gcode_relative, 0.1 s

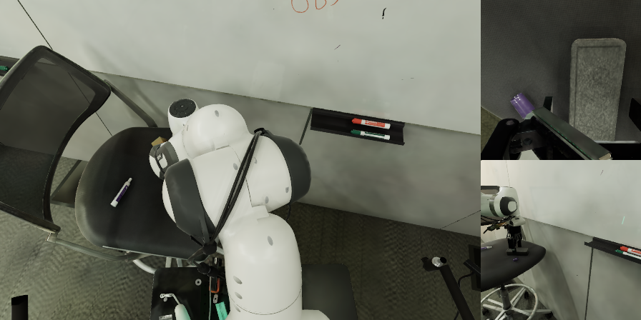R 537 219 4, 1 3 -100, 83 55 3, 76. Camera 45 55 1009, 45 0 -89, 1 -100 0

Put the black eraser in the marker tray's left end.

G91 G1 X0.0 Y0.0 Z-2.2
